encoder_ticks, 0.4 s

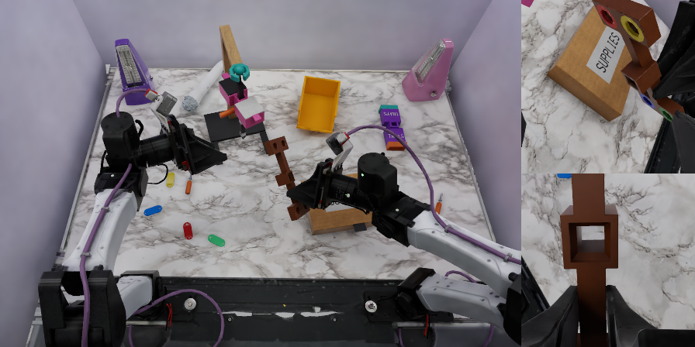R joints 38 61 32 12 -22 31, 218 -27 180, 45 85 -28, 61 -52 -60, 14. L joints 1 63 41 13 65 -29, 277 151 254, 43 -90 -10, -68 -39 62, 83. Camera -175 60 936, 50 -1 -87, 0 -100 1
2481,2746,2414,2181,1797,2396,14,2064,2764,2514,2191,2791,1714,83

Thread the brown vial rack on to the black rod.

2444,2668,2359,2325,1829,2560,0,1921,2734,2432,2440,2602,1401,84
